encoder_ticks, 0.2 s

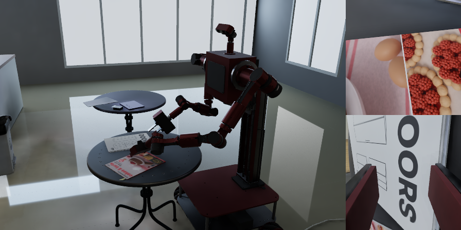R joints 98 -105 -106 -101 -32 62 107, 468 -167 55, 80 -11 -59, -59 0 -81, 34. L joints -128 -85 145 -54 104 -41 -121, 616 41 22, 22 -73 -64, -96 -29 0, 84. Camera 988 1677 873, -32 -88 -34, -94 34 0
3166,853,842,896,1683,2755,3269,34,592,1079,3693,1439,3234,1586,666,84

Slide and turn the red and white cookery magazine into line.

3137,856,838,845,1677,2777,3250,34,610,1106,3693,1398,3213,1550,707,85
